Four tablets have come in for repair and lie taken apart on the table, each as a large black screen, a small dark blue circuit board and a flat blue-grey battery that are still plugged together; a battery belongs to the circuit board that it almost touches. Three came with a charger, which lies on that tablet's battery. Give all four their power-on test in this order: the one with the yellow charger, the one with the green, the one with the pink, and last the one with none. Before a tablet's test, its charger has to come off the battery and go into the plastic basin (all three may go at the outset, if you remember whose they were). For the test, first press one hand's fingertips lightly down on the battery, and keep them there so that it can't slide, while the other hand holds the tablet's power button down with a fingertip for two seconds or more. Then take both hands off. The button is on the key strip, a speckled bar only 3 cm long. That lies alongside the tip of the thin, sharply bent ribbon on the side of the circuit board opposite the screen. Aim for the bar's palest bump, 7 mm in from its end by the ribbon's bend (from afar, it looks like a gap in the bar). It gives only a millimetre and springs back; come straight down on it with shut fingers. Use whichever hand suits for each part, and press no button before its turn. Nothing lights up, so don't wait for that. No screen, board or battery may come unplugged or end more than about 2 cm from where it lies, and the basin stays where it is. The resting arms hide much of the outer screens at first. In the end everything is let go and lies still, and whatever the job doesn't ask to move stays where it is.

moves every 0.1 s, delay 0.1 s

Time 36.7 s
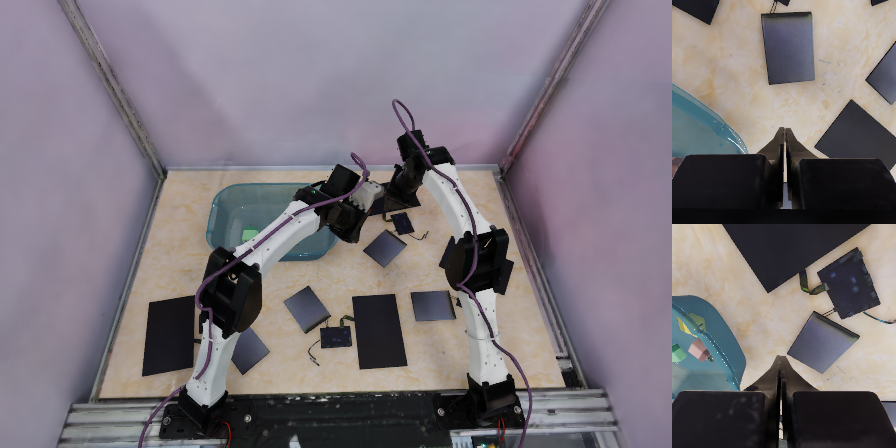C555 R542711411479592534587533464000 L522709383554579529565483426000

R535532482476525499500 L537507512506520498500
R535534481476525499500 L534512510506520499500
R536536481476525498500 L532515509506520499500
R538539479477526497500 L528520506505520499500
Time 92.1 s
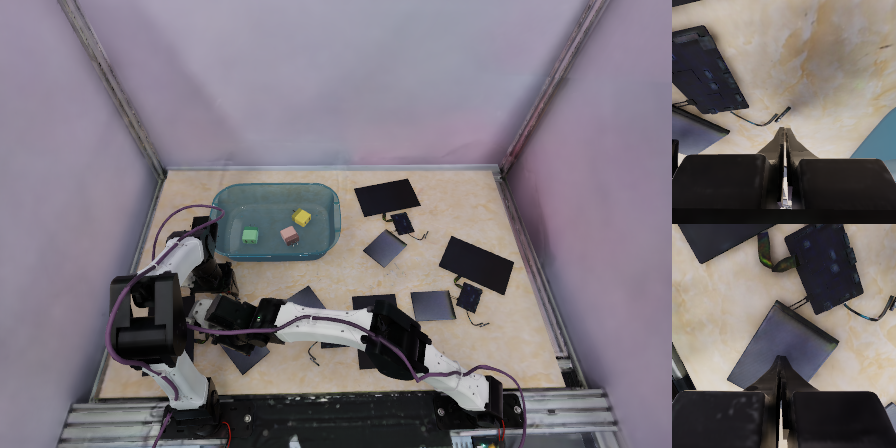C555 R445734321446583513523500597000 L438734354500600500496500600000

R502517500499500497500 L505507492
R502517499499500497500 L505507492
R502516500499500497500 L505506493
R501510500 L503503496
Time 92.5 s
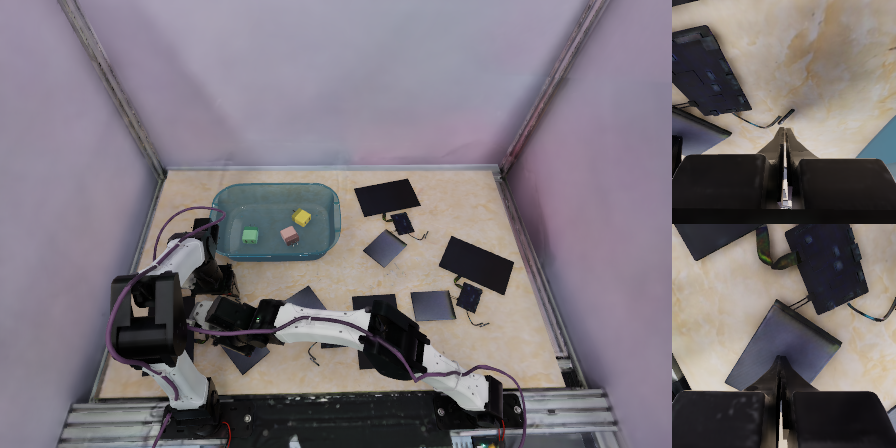C555 R445736320447584513523500597000 L439735353501600499496501600000

R501509500 L502501499
R501509500
R501509500
R501509500 L501501500
R501509500 L502503501
R501509500 L502504501
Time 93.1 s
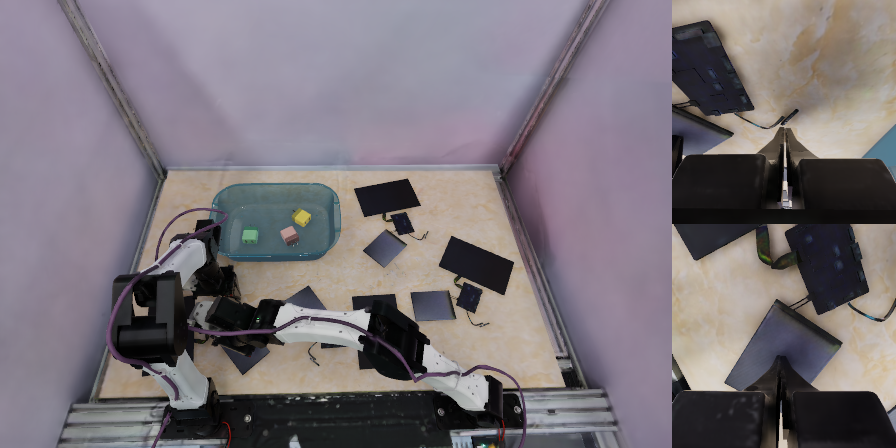C555 R445736320447584513523500597000 L439736352501600498496502600000

R501509500 L501505501
R501509500 L500504500
R501509500 L500504500
R501509500 L500504500
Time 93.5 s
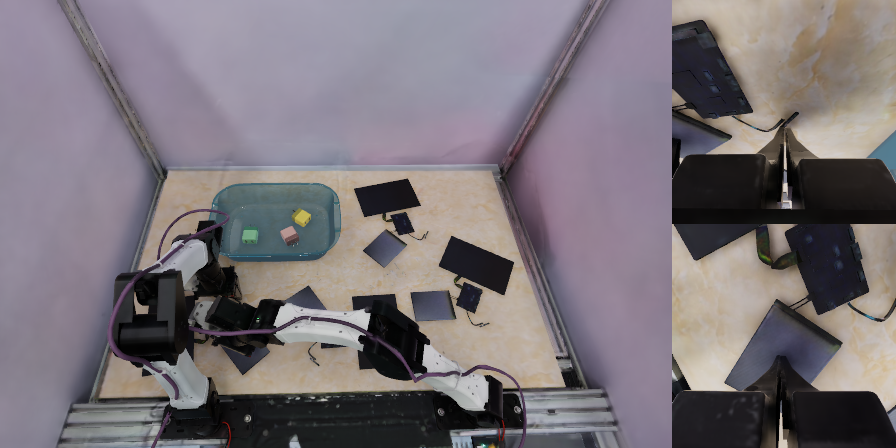C555 R445736320447584513523500597000 L440737352501600498496502600000

R501509500 L500504501
R501509500 L500505501
R501509500 L500505501
R501509500 L500505501
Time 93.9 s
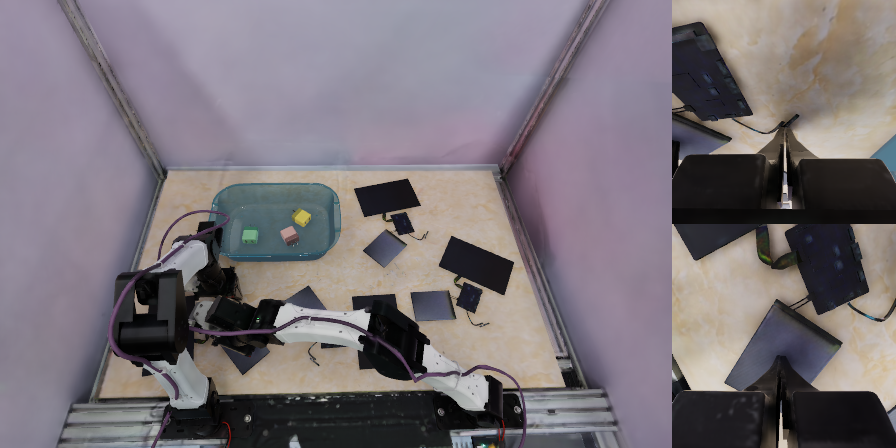C555 R445736320447584513523500597000 L440738352501600498496502600000

R501509500 L500504501
R501509500 L500504501
R501509500 L500504501
R501509500 L500504501
R501509500 L500504501
R501509500 L500504501
R501509500 L500504501
R501509500 L500504501
R501508500 L500504501
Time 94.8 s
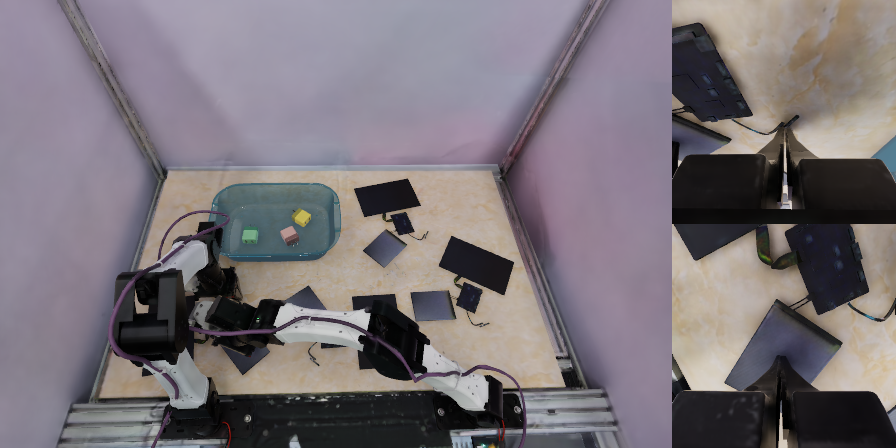C555 R445736320447584513523500597000 L440738352501600498496502600000

R501509500 L500504501
R501509500 L500504501
R501509500 L500504501
R501509500 L500504501
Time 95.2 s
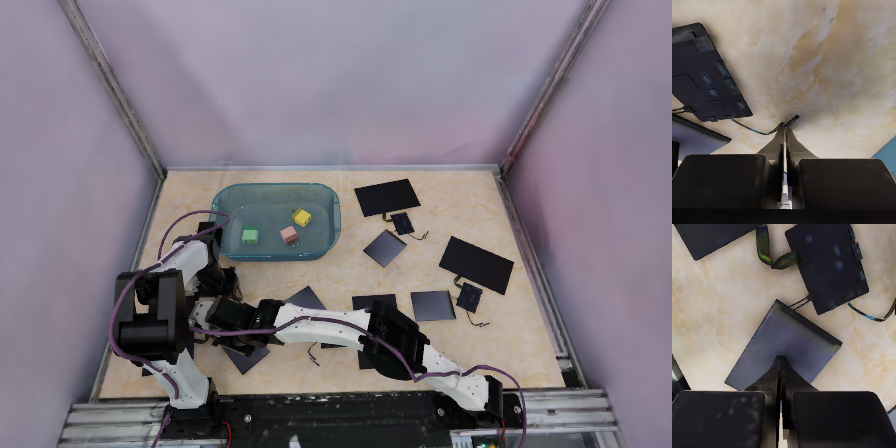C555 R445736320447584513523500597000 L440738352501600498496502600000

R501509500 L500504501
R501509500 L500504501
R501509500 L500504501
R501509500 L500504501
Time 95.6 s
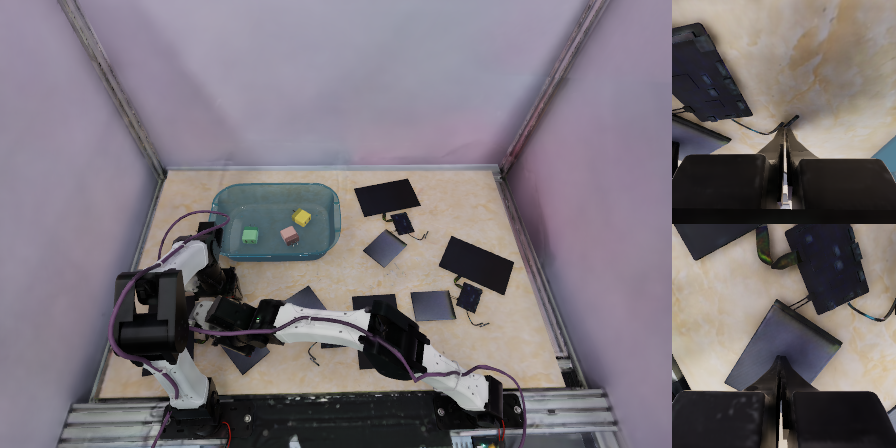C555 R445736320447584513523500597000 L440738352501600498496502600000

R501509500 L500504501
R501509500 L500504501
R501509500 L500504501
R501509500 L500504501
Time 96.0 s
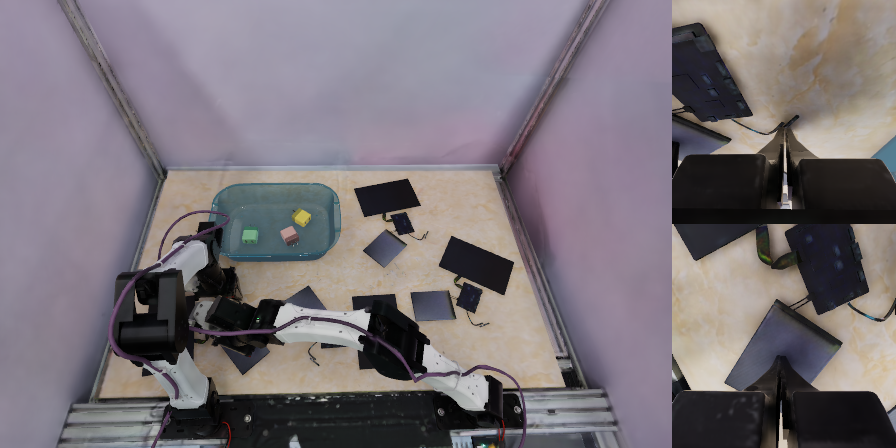C555 R445736320447584513523500597000 L440738352501600498496502600000

R501509500 L500504501
R501509500 L500504501
R501509500 L500504501
R501509500 L500504501
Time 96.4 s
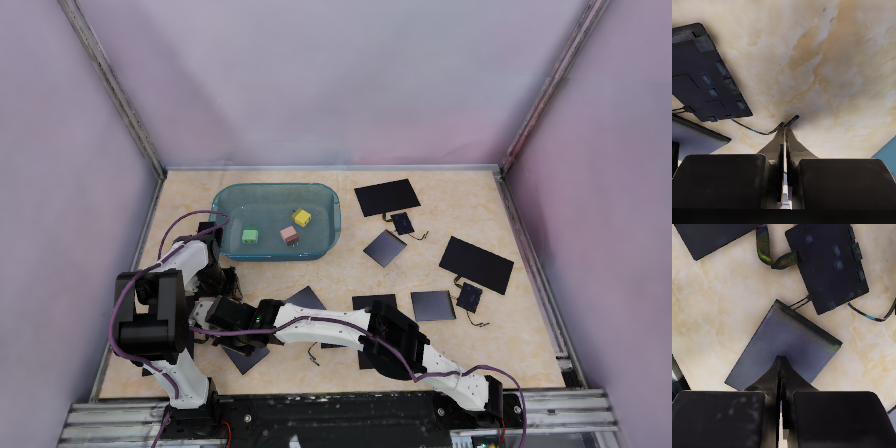C555 R445736320447584513523500597000 L440738352501600498496502600000

R501509500 L500504501
R501509500 L500504501
R501509500 L500504501
R501508500 L500499501
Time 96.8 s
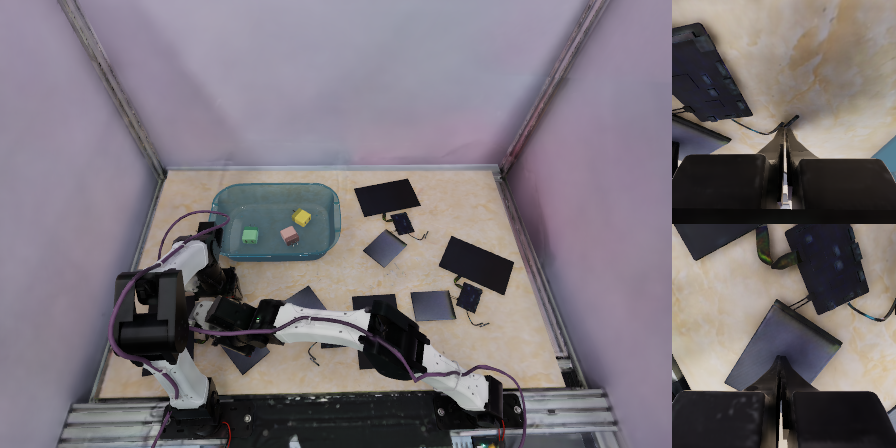C555 R445736320447584513523500597000 L440738352501600498496502600000

R501508500 L500494501
R501502500 L500486501
R501497500 L500479501
R501489500 L491476501505501499540
R501482500 L483473501509501498540
R506477497501500504540 L478472497517501497540
R509474495504499510540 L475472493522501497540
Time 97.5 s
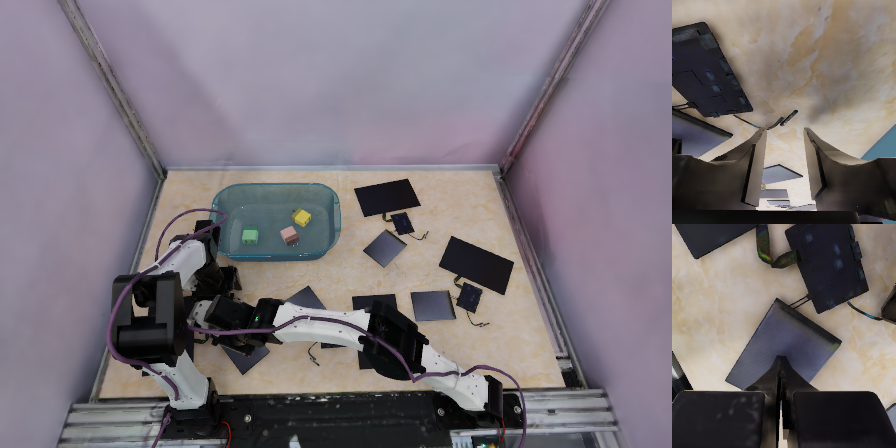C555 R445735320448585512523500597004 L438735352502600501496499600039

R514472494506499517540 L484473488526502497540
R512465495508499524540 L493472491529503498532
R502457500509499529540 L507467494528503499510
R493454503509499531532 L515464497524502501505
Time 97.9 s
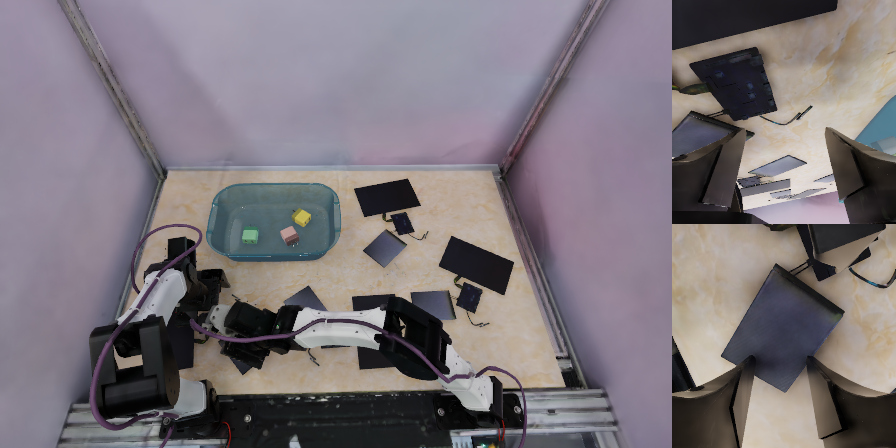C555 R454735318442580515524500597066 L434730345504598520494480598084

R485453505508499528511 L515465501519502501500
R482445506507500527505 L513471506505501502500
R482438506506500526500 L508477507491500502500
R487436504504500519500 L503480507481499503500
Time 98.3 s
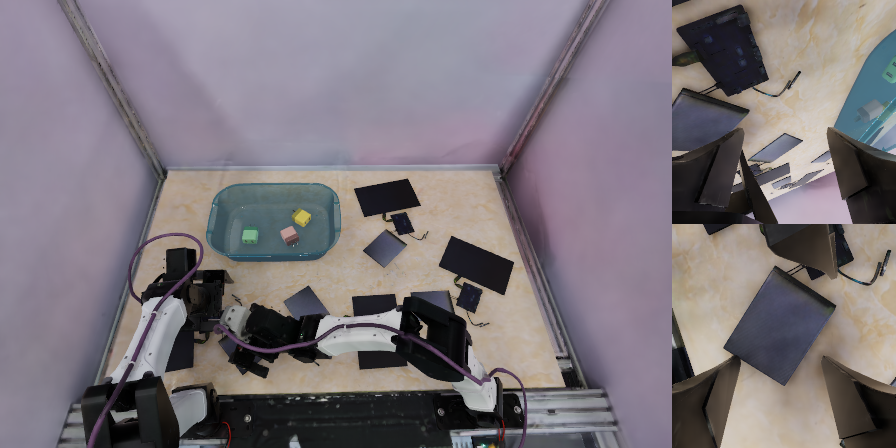C555 R455732318429568518524499597086 L439722344505594534497466594086

R489437502502500512500 L499478506478499504500
R491448502501500508500 L495482497478498505500
R493459501501499506500 L495485490478498505500
R495467500501499505500 L495488486481499505500
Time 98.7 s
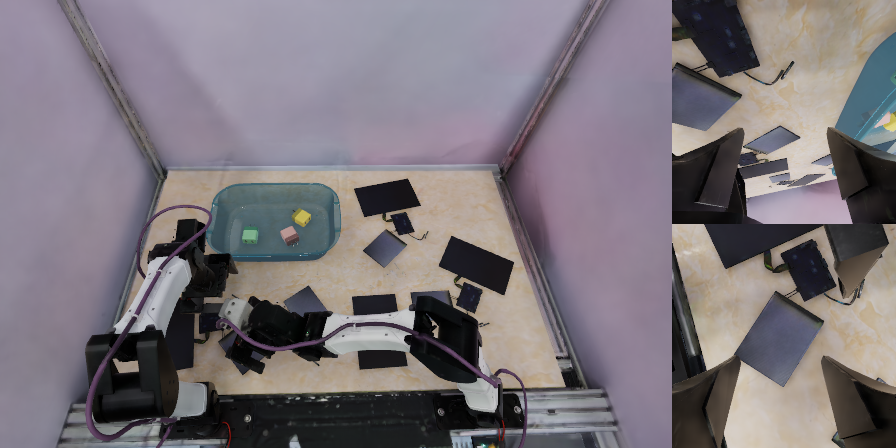C555 R453723319424562520525499597086 L440718349505598518497482598086

R497470500501499505500 L495488486484499505500
R496469500501500506500 L495489488489500504500
R495468500501500506500 L495490491494500504500
R494469500501500506500 L495491493497500503500
